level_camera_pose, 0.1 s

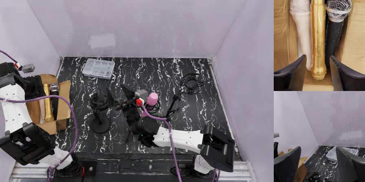R -78 539 349, -38 -42 82, 79 32 53, 64. L -484 690 399, -13 86 50, 97 0 26, 43. Camera 899, 1 85 53, 100 -1 0
R480635337462458582579532553064 L379672350487586550597500526043

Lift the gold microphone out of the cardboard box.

R480636337461459583579531553064 L379672350486586550596500526042
